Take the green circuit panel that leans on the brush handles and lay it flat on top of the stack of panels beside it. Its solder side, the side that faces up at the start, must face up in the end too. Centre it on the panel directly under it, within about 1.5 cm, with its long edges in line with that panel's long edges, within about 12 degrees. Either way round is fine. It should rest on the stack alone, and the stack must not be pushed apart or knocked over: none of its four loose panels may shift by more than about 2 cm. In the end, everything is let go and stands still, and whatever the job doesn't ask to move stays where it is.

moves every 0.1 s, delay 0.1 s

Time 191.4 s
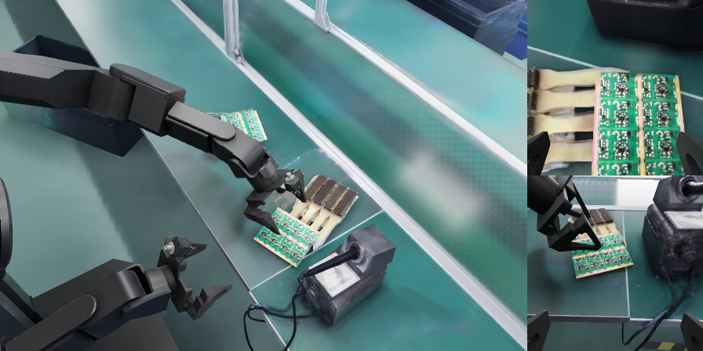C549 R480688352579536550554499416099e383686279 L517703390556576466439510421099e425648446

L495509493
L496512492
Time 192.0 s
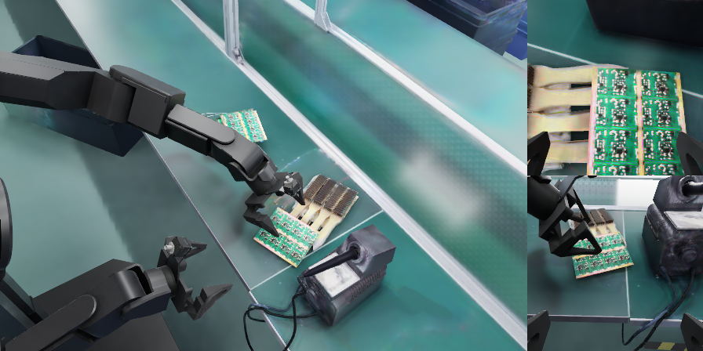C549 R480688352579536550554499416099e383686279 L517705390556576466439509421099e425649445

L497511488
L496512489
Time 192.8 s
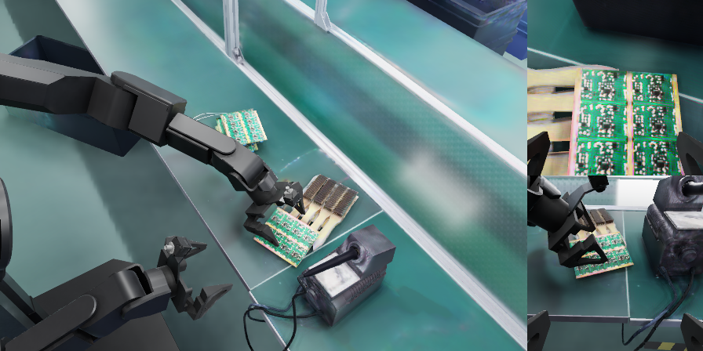C549 R480688352579536550554499416099e383686279 L517710386556576466439509421099e426651442

L496510488
L496509489e502501494
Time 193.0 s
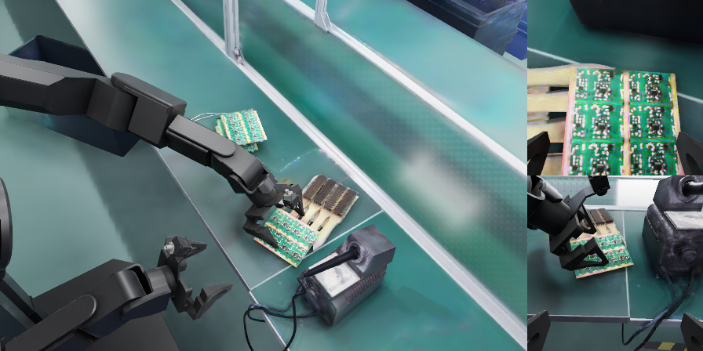C549 R480688352579536550554499416099e383686279 L516711386556576466439509421099e426651441

L495508487
L495507488
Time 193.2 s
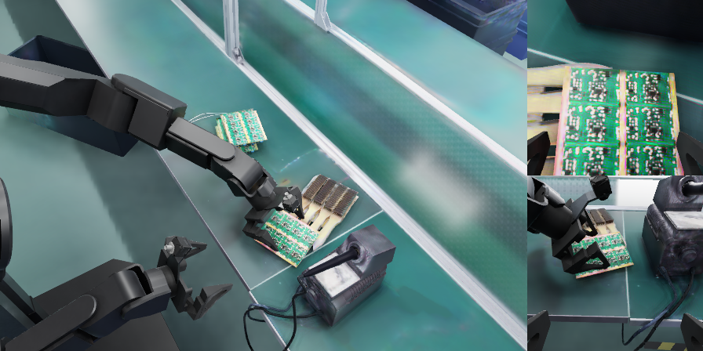C549 R480688352579536550554499416099e383686279 L516713385556576466439510421099e426651440

L498502489
L496503488501502498500
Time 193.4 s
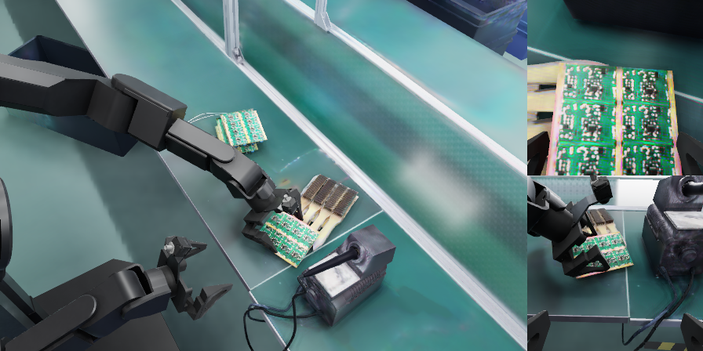C549 R480688352579536550554499416099e383686279 L516713384556576467439510421099e427651440

L495505488503501496500
L493506488504501496500
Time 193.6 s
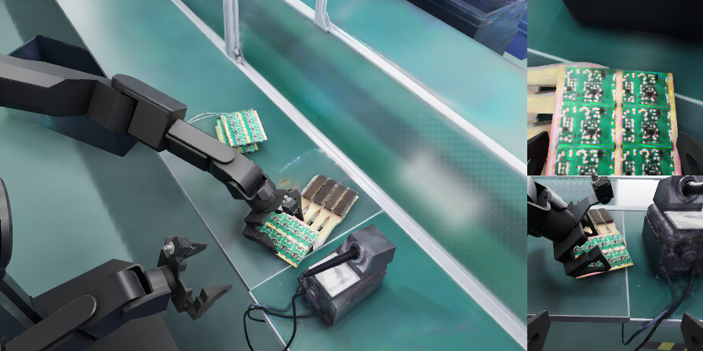C549 R480688352579536550554499416099e383686279 L516713384557575468440512421099e427651439

L490507488503502498500
L489508489503502498500
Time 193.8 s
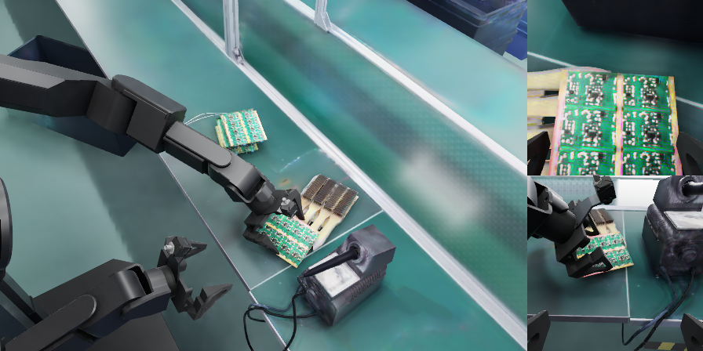C549 R480688352579536550554499416099e383686279 L516713384560574470441516421099e427652439

L490508492503502498500
L492506491
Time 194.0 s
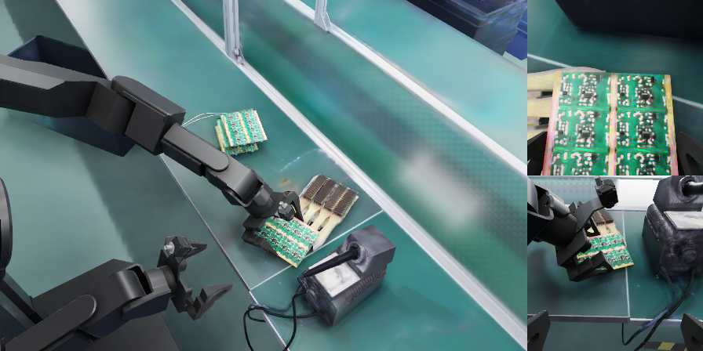C549 R480688352579536550554499416099e383686279 L516713383561574472441520422099e426652439

L494504491
L494504493
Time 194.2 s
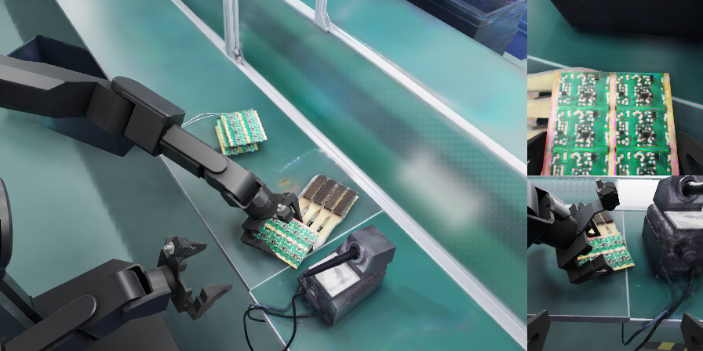C549 R480688352579536550554499416099e383686279 L516713382562574473441521422099e426653439

L494505494
L494505493
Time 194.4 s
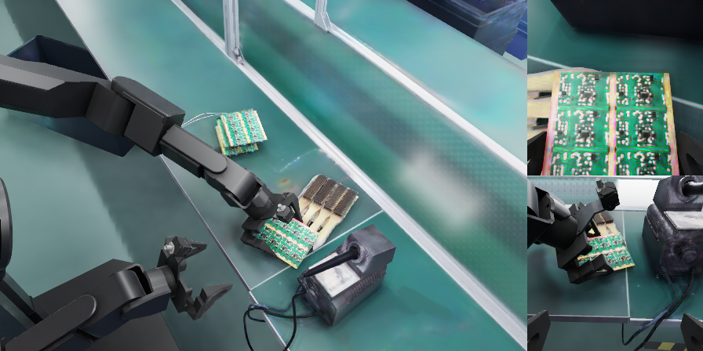C549 R480688352579536550554499416099e383686279 L515713382562574473441521422099e426653439

L495504493
L496503496
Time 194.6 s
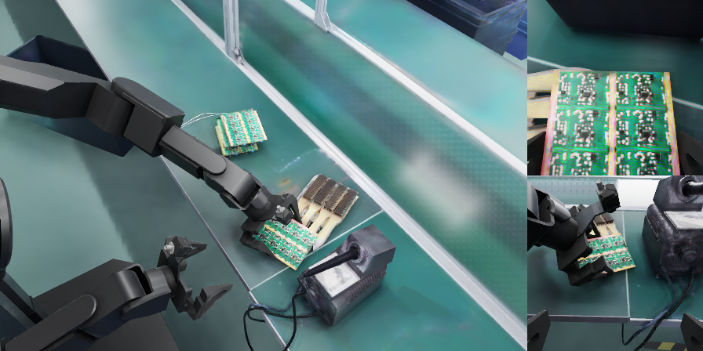C549 R480688352579536550554499416099e383686279 L515714381562574472440520422099e426653439

L498501498
hold
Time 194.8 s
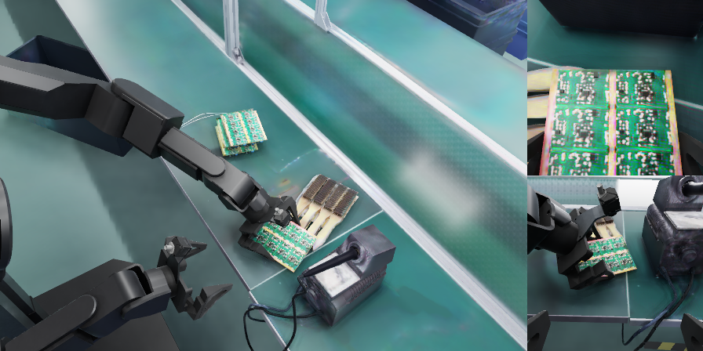C549 R480688352579536550554499416099e383686279 L514714380561574472440520423099e426654438

hold
hold
L500500501500500500481
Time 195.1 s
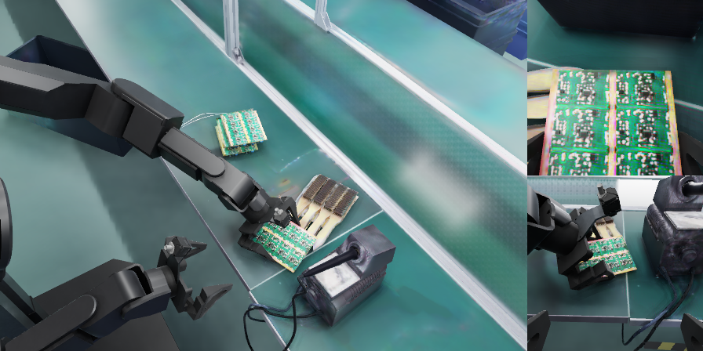C549 R480688352579536550554499416099e383686279 L514714380561574471440520423099e426654438

L500500501500500500481
L501500500500500500484
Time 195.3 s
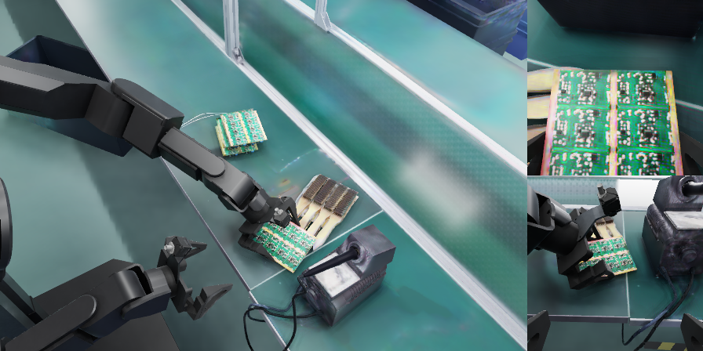C549 R480688352579536550554499416099e383686279 L514714380561574471440520423097e426654438

L500500500500500500484
L500500501500500500484
L500492501
L500484500
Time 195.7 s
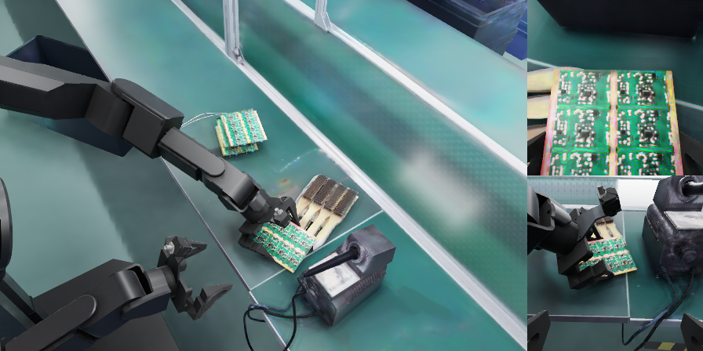C549 R480688352579536550554499416099e383686279 L514714380561574472440520423097e426654438

L500472507499503499490
L500465517499505499490
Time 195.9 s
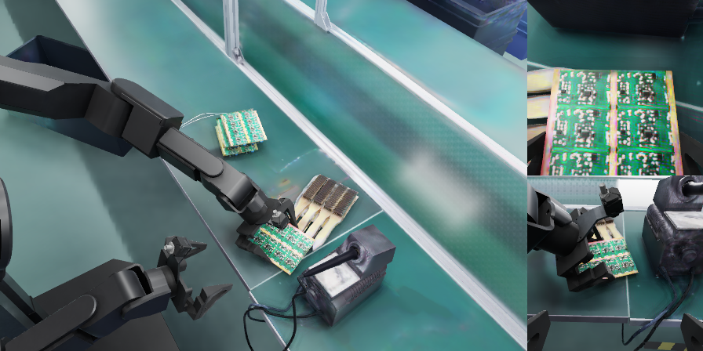C549 R480688352579536550554499416099e383686279 L512713378559575470437519425097e425653439

L503460533500505498490
L505457539500505497490
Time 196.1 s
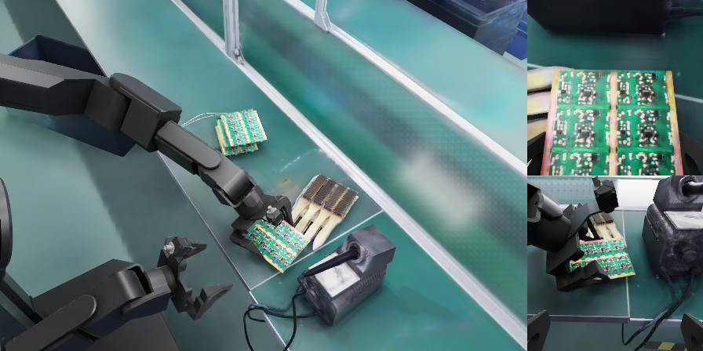C549 R480688352579536550554499416099e383686279 L509710380556576467433518428097e424652444

L501463539500505498490
L499468539500505498490
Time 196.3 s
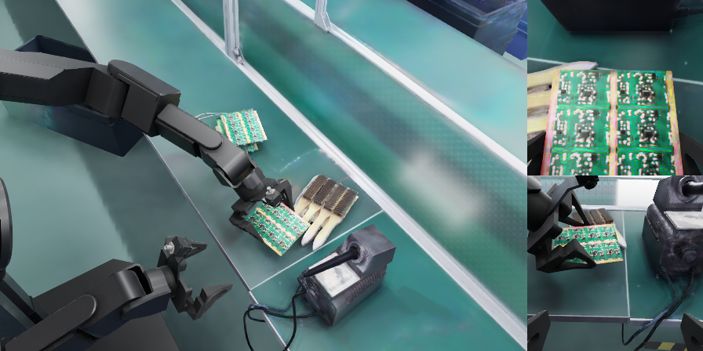C549 R480688352579536550554499416099e383686279 L509704387555576464430518431097e423647450

L501474531499503497490
L502475534499502497490
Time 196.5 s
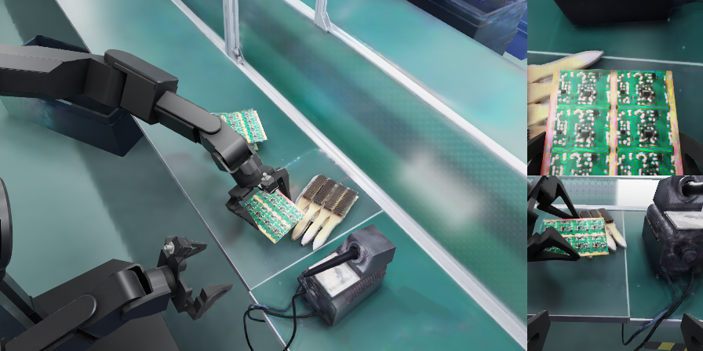C549 R480688352579536550554499416099e383686279 L507701393553576462427518434097e421645455

L498476535499503498490
L500476537500502498490
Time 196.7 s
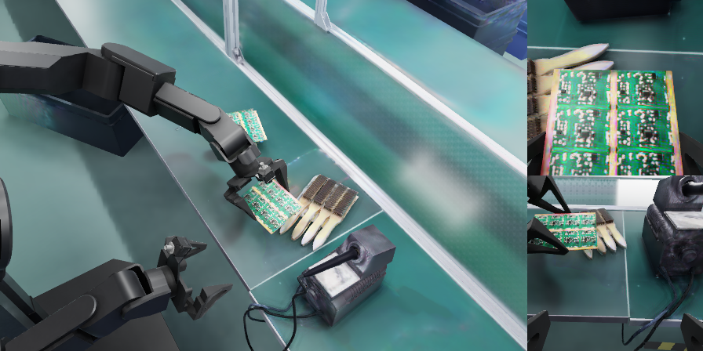C549 R480688352579536550554499416099e383686279 L505699397551576459424517437097e419643459

L501476542500502498490
L500477540500503497490
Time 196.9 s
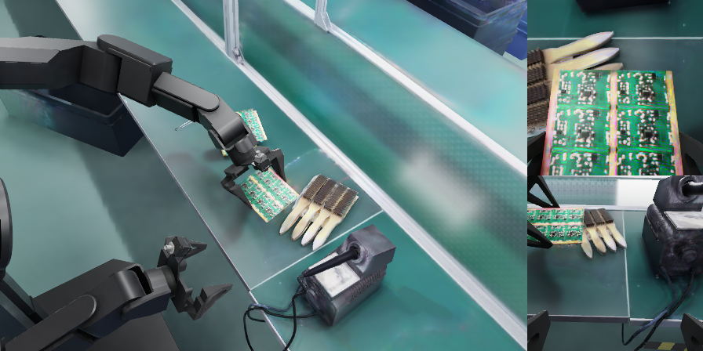C549 R480688352579536550554499416099e383686279 L503697403550576458422517439097e416640463

L500479543500502497490
L499482547500501498490
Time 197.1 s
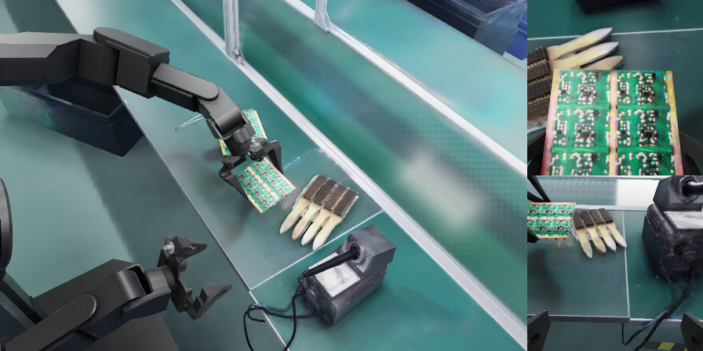C549 R480688352579536550554499416099e383686279 L501695408548575455420517443097e414637467

L500484549501501499490
L500484549501501499490
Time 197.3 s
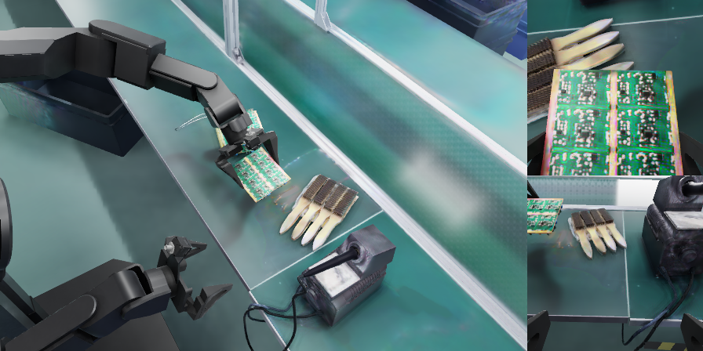C549 R480688352579536550554499416099e383686279 L499693414546575452417516446097e412635470

L500486551501501498490
L499488551501501498490
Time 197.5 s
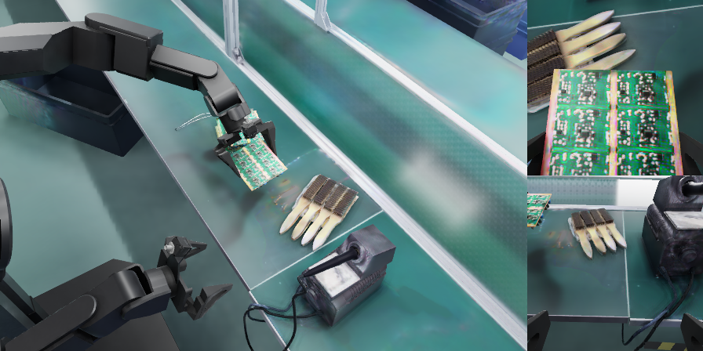C549 R480688352579536550554499416099e383686279 L497691421544574449416515449097e410632473

L498492552502500499490
L498491552502500499490
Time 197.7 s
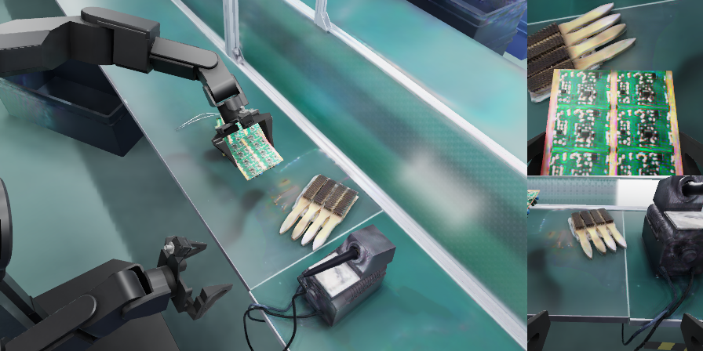C549 R480688352579536550554499416099e383686279 L495691428542574447414515452097e408630475

L498491552502501498490
L499492550502501498490
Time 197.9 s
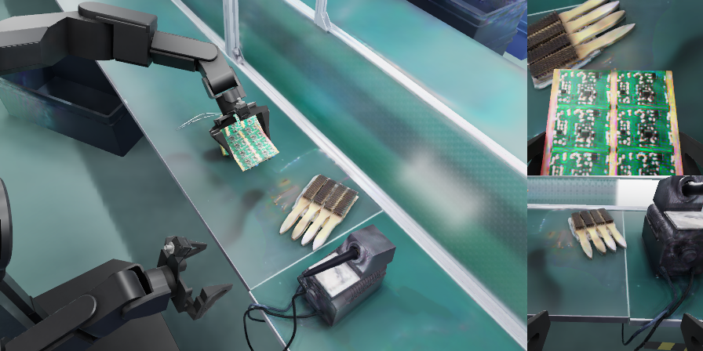C549 R480688352579536550554499416099e383686279 L493691435541574446412515455097e407628476

L498493550502500499490
L498494548502500499490
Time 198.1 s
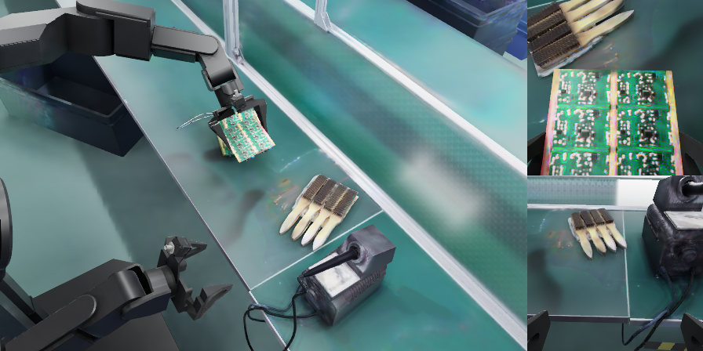C549 R480688352579536550554499416099e383686279 L491692442539574444411515458097e406626477

L500493544501500499490
L502492534
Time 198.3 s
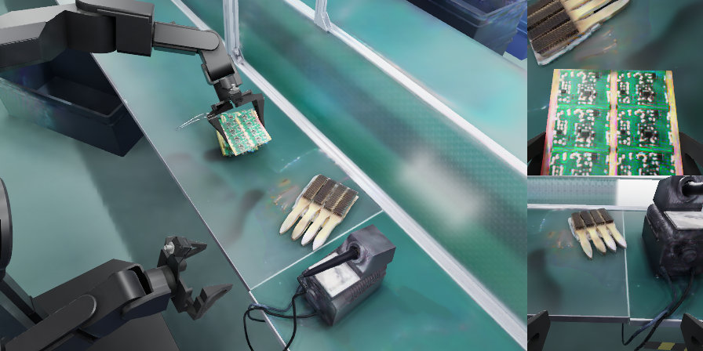C549 R480688352579536550554499416099e383686279 L489693448537574443409515461097e407624477

L504492528502498498490
L503492521501501498490
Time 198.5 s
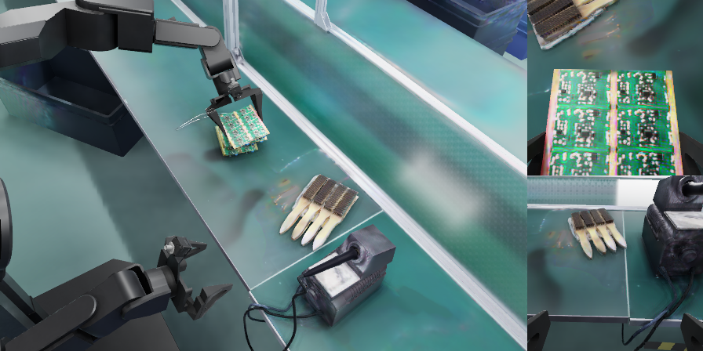C549 R480688352579536550554499416099e383686279 L488694453536574444409515461097e407623477

L503493521
L506492521502499498490
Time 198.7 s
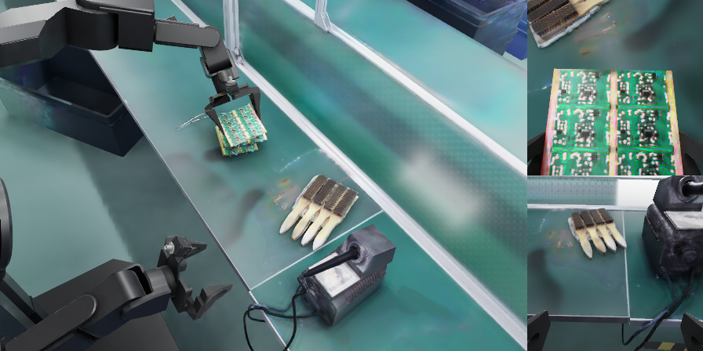C549 R480688352579536550554499416099e383686279 L487695456535574443409514462097e407622477

L507490515
L507490513501500498490
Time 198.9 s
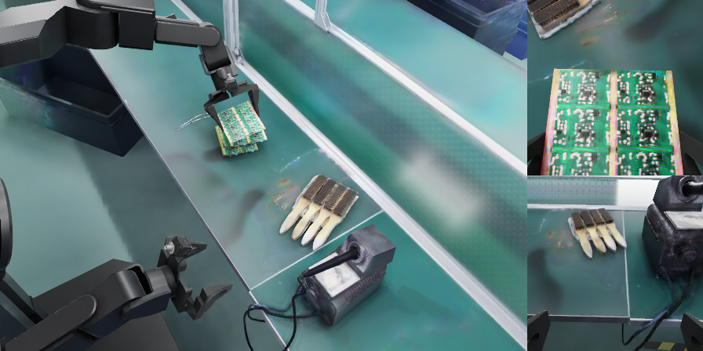C549 R480688352579536550554499416099e383686279 L486695460535574443409514462097e408621477

L508489510
L508490510502501498490
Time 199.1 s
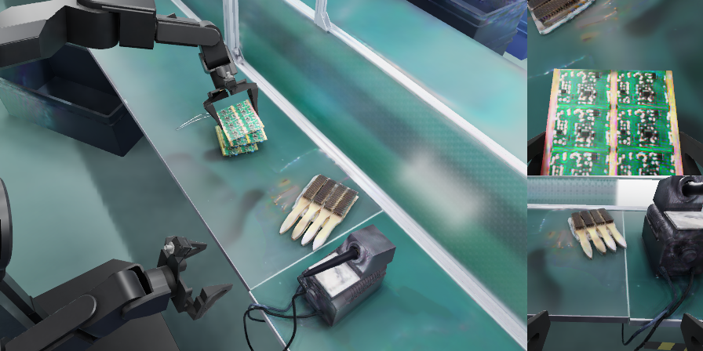C549 R480688352579536550554499416099e383686279 L485696462535574442408514462097e408621477

L508490509502501498490
L509489507
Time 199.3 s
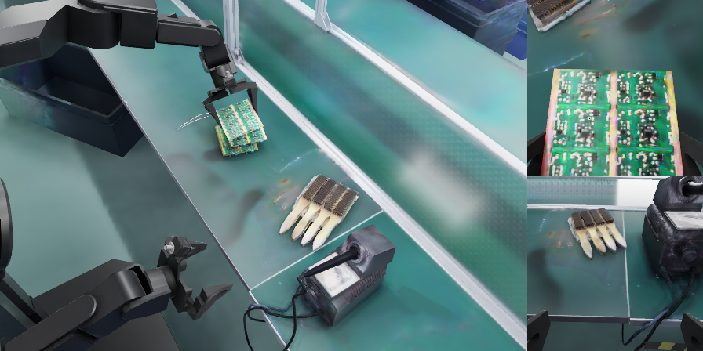C549 R480688352579536550554499416099e383686279 L485696463534574442408514464097e409621476

L510488504
L510488503
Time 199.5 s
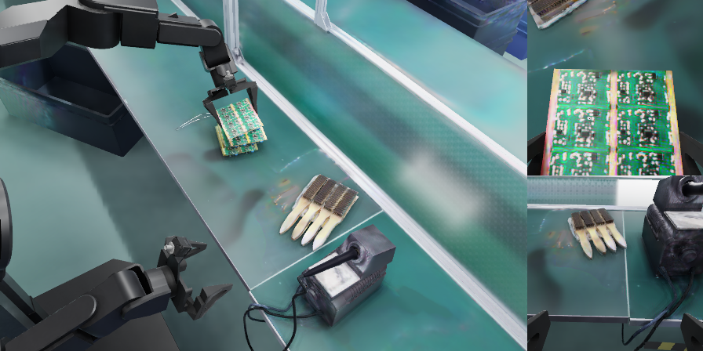C549 R480688352579536550554499416099e383686279 L485696464534574442408514464097e409620476

L510488503
L510488502
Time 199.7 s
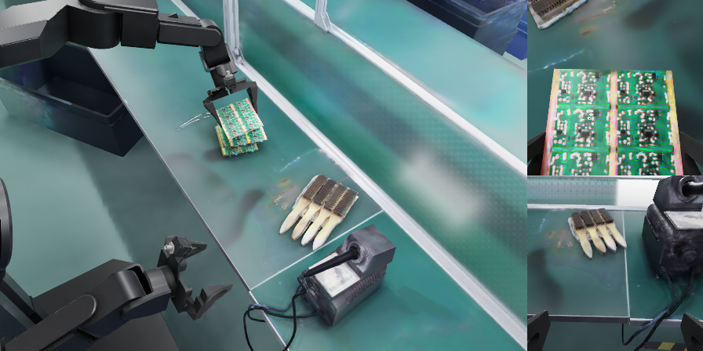C549 R480688352579536550554499416099e383686279 L485696464534574442408514464097e410620476

L510487502
L508489501
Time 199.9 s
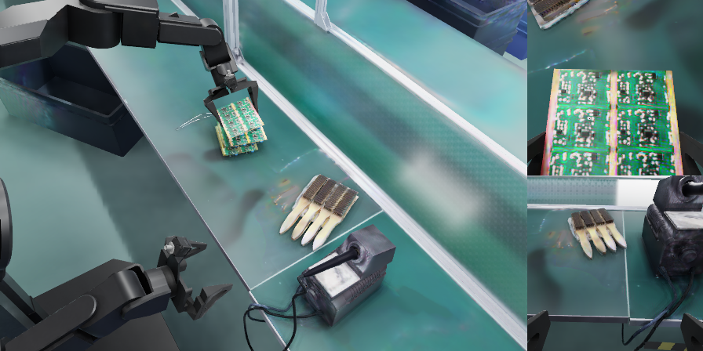C549 R480688352579536550554499416099e383686279 L486695464534574443408515464097e410620476

L504495501
hold
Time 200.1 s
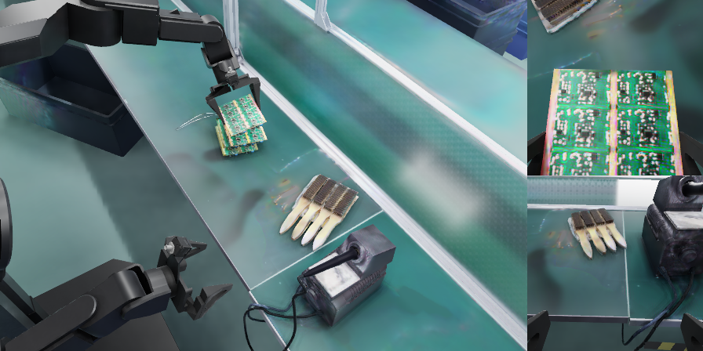C549 R480688352579536550554499416099e383686279 L487694464535575443408516464097e410619475

hold
hold
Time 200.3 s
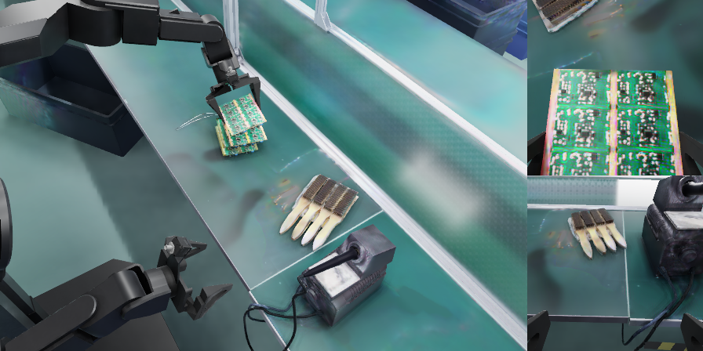C549 R480688352579536550554499416099e383686279 L487694464535575443408516464097e410619475

hold
L500503499
L500506499
L501506499
L499510499
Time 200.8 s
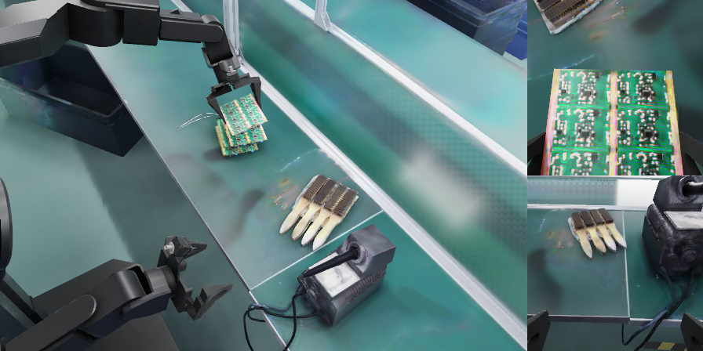C549 R480688352579536550554499416099e383686279 L488693464536574443408516464097e411619475

L498513499
L496512499
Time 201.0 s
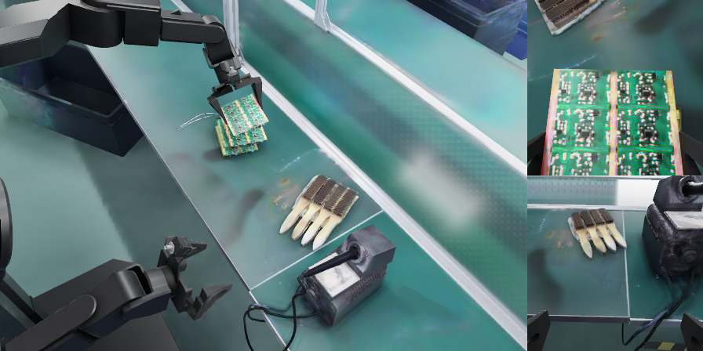C549 R480688352579536550554499416099e383686279 L489694464536574443408517464097e411619475

L497513499
L496515499
